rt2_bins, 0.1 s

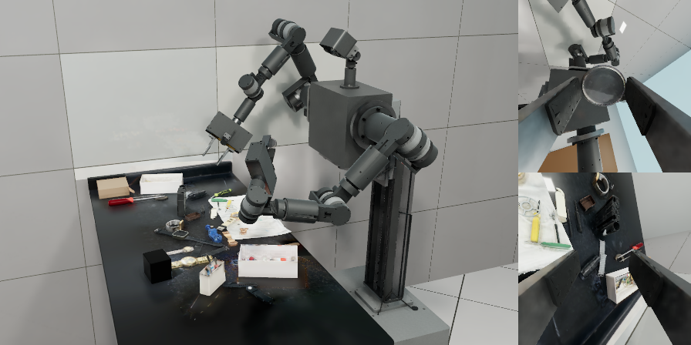R 458 -200 165, 65 17 -74, 75 -29 59, 53. L 354 130 299, -49 -77 40, 37 23 90, 47. Camera 946 1680 811, -32 -88 -34, -94 34 0

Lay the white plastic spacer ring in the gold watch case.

0 134 134 127 133 126 122 96 128 128 128 128 128 128 130
